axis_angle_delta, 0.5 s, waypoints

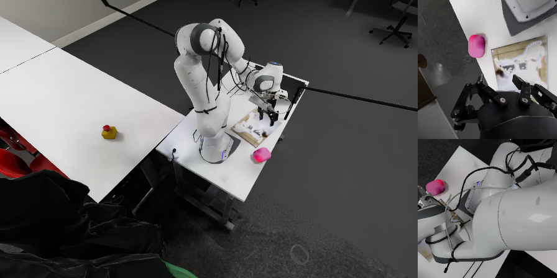R -190 -277 138, -20 21 -96, 87 -41 -27, 80. Camera -336 568 1052, 32 -50 -81, -84 -54 0

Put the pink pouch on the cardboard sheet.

position: -6.5 8.9 -2.2; rotation: -0.03 -0.79 -0.61 16.5; gripper: 8.5
